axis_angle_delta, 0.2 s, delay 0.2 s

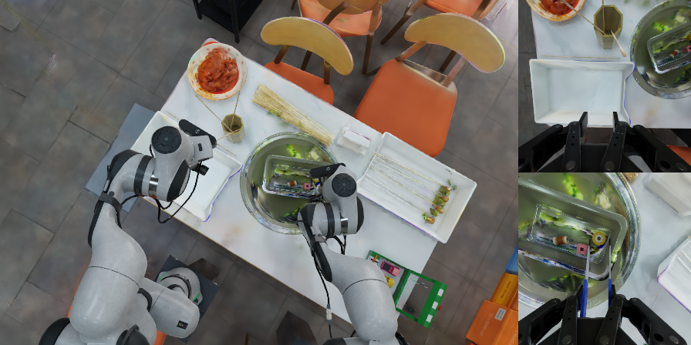R 561 -9 89, 0 -4 -100, 68 -74 3, 46. L 400 431 279, -1 0 -100, 0 -100 0, 45. Camera 352 144 1475, 12 8 -99, 52 -85 0

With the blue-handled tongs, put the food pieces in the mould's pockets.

right position: 0.4 0.9 -0.8; rotation: 0.96 0.07 -0.28 1.8; gripper: 4.5
left position: 0.0 0.0 0.0; rotation: 0.38 -0.60 -0.71 0.1
